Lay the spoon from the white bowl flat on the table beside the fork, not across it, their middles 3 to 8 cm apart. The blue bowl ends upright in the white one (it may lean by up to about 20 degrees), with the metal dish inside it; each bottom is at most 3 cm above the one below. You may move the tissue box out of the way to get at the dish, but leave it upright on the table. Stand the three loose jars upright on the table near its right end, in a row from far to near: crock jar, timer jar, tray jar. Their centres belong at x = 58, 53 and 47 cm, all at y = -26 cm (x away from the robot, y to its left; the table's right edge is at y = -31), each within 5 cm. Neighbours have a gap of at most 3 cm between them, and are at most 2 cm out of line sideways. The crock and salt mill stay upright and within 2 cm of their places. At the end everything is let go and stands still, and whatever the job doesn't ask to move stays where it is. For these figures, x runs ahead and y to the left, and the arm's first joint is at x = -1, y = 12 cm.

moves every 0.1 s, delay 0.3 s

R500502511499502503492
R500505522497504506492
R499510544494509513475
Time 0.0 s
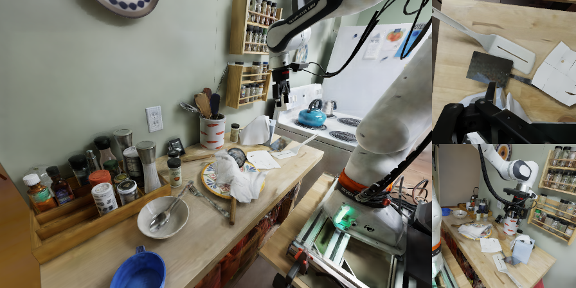C528 R583556458524596483436503423088e618458367

R499514564492512518482
R500520583489515523460
R499524594488518526468
R498529599487518527464
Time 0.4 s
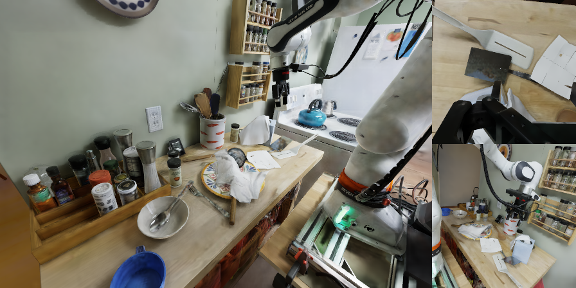C528 R582557464513597478431493428068e615460374

R498532598486517527473
R495539593486514524483
R493545589487512523492
R487554577487512523500
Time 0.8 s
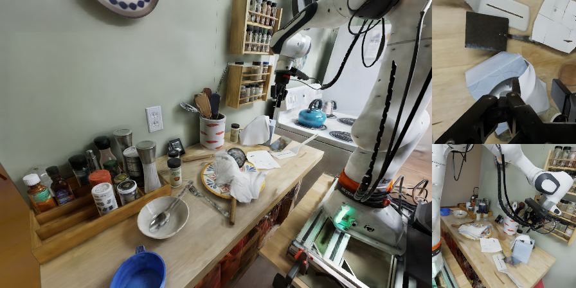C528 R582565489480593468424465446031e608468396

R481561566488512524500
R478563552488512524500
R476562542489512524500
R479549531491509520500
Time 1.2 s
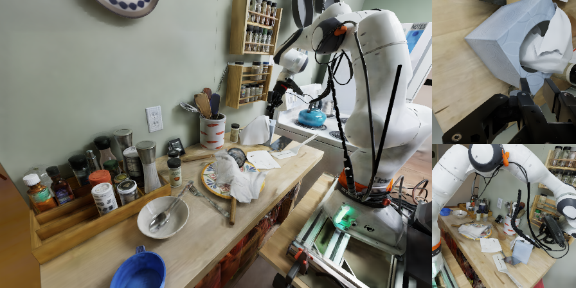C528 R580580511453580464427441465023e607488421

R482537524493507516500
R488517516495504510500
R492502511497502506500
R495493508498501503500
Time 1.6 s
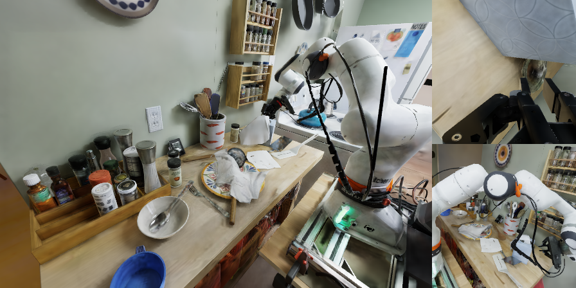C528 R575598520435567464437426478023e611505434

R496489505
R497490503498501502500
R498493502497501502500
R499495501498501502500
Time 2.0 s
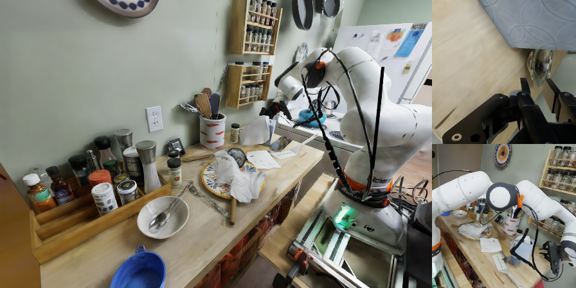C528 R573602522431563464440422480023e613513437

hold
hold
hold
hold
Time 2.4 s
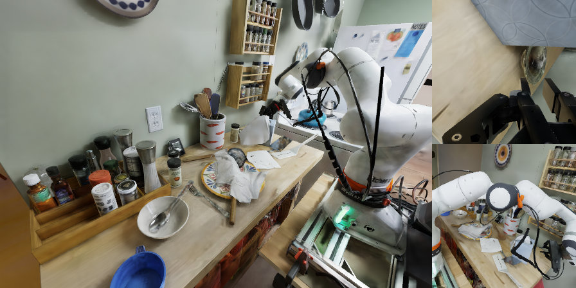C528 R572600523430561463441421481023e614513437

hold
hold
hold
hold
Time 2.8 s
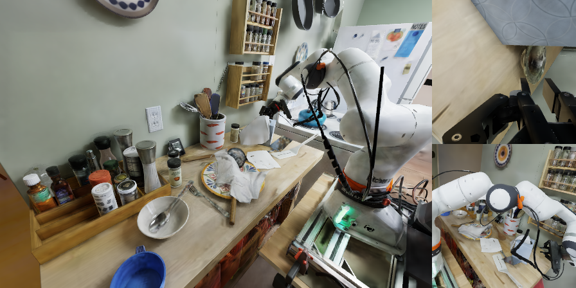C528 R572600523429560463442421482023e614514438

R493506496
R486512492
R477519488
R471525485
R473526486
R477523487
R483519489
R488516490503501499500
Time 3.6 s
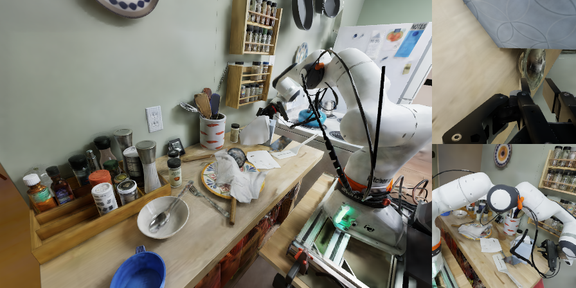C528 R564605520429559461442420483023e611514438

R490514491503501499500
R490514491503500499500
R489513491504500499500
R489514491504500499500
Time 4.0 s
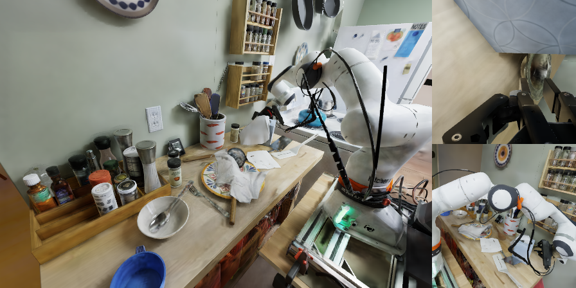C528 R559609517429559461442420484023e608514437

R489514491504500499500
R490514490504500499500
R494510492504500499500
R497507494504500499500
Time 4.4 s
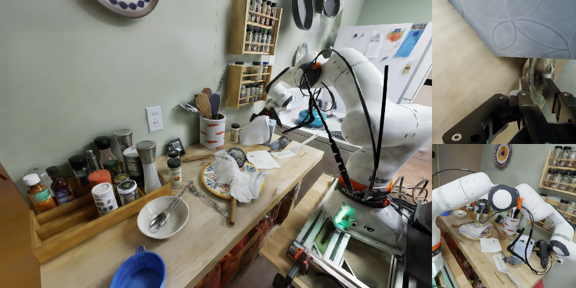C528 R556612516429559461442420485023e607514437

R500505496504500499500
R501503497504500499500
R501503497504500499500
R501503497504500499500
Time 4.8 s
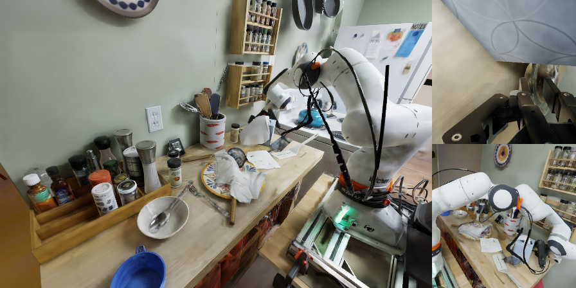C528 R554614514430559461442420485023e606514437

R501502495503500500500
R501501494
R502501494
R502501495
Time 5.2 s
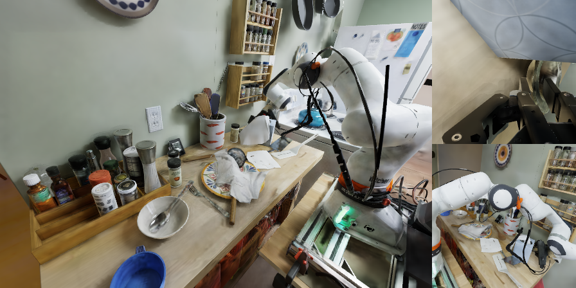C528 R554615515430560462441421482023e606514437

R501501497
hold
hold
hold
